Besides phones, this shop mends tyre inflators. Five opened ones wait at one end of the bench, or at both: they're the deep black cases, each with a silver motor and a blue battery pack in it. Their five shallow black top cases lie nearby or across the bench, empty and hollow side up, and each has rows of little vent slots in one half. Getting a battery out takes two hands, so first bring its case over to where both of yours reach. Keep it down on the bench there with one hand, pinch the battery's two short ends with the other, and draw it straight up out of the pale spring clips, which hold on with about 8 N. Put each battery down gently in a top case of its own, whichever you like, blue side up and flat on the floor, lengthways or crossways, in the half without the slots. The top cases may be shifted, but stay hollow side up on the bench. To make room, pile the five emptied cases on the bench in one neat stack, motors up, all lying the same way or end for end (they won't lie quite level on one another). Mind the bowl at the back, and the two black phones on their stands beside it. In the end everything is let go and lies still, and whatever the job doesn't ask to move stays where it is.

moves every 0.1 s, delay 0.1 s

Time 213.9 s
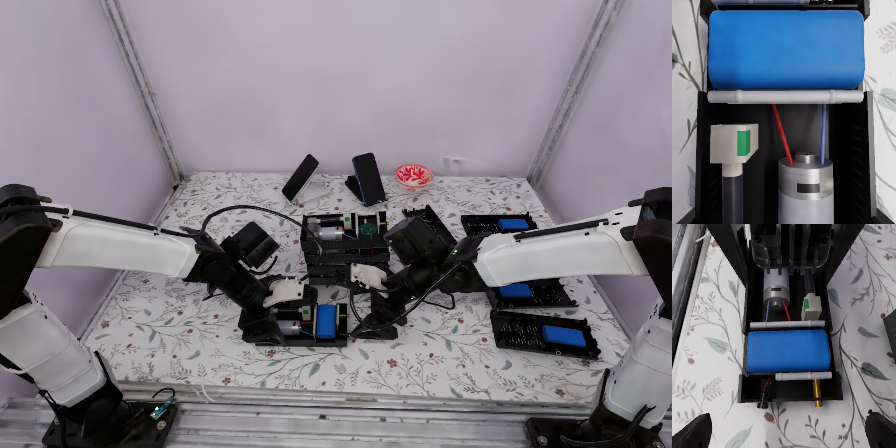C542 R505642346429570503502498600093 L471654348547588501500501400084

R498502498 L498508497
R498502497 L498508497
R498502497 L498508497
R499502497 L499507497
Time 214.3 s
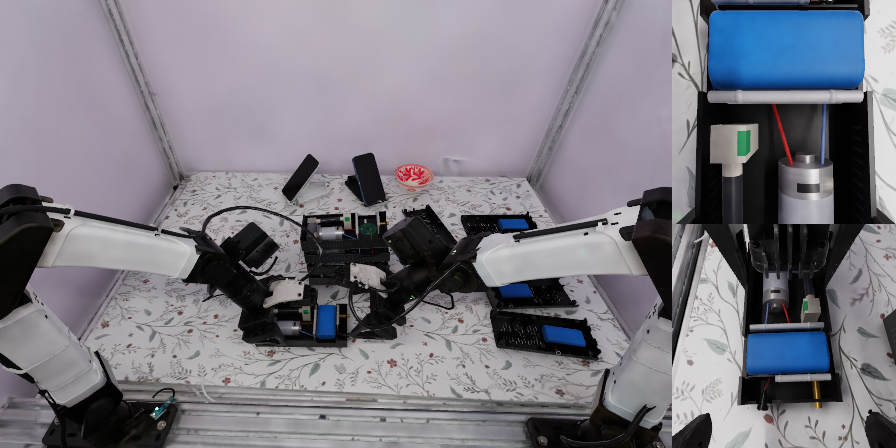C542 R505642346429570504503498600093 L471655348547588501500501400084

R500502499 L499504498
L499502498
L499502498
L498502498
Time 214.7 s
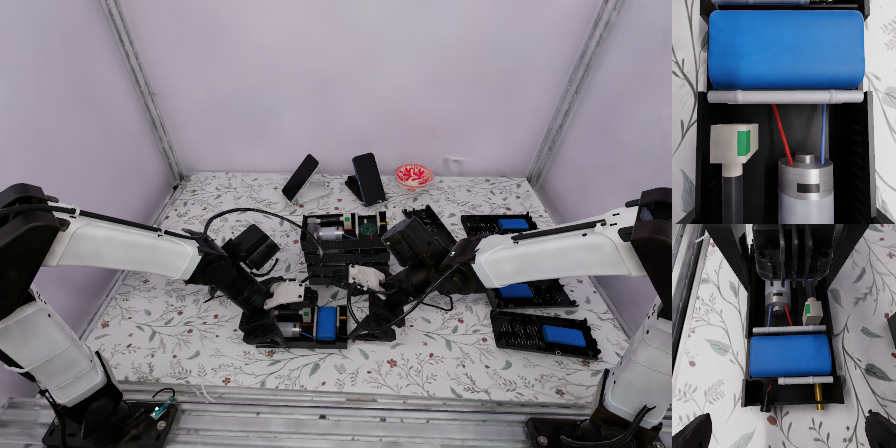C542 R504642346429570503503498600093 L471655348547588500499501400084

L498502498
L498502498
L498502498
L498502498
L498502498
L498502498
L498502498
L498501498
L498501498
L498501498
L498501498
L498501498
L498501498
L498501498
L498501498
L498501498499500501514
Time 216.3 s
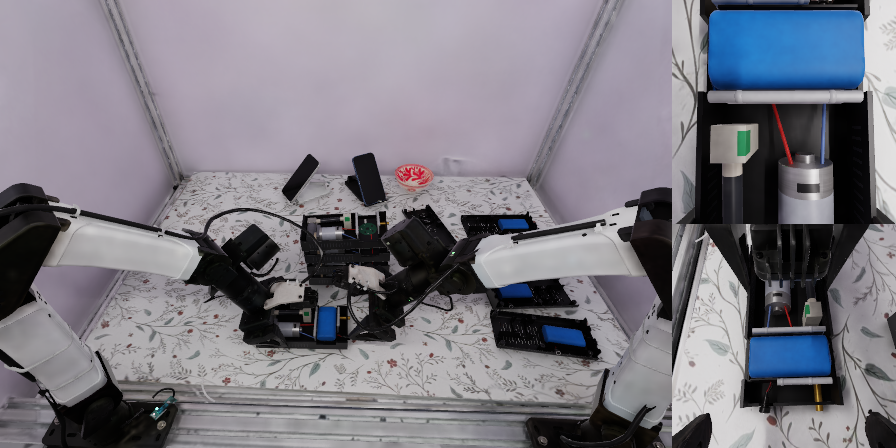C542 R504642346429570503503498600093 L472655348547588500499501400084

L498501498499500500511
L499501499499500500510
hold
hold
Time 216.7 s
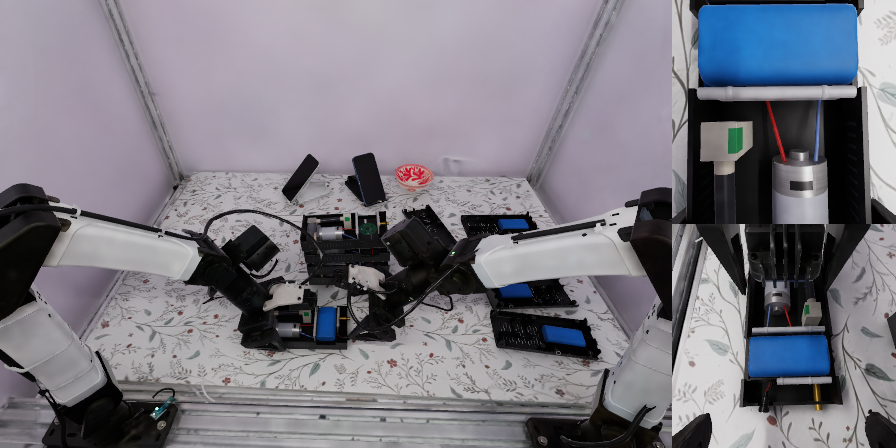C542 R504642346429570503503498600093 L471656347547588499498500400093

L501499502
R499500499 L501496503
L502493503502499498500
R498500500 L503491504502499497500
L503490504503499497500
R497500500 L503490504503499494500
R496500500 L504490504502499491500
R494499501 L504490505502499488500
R492498501 L505490504501500486500
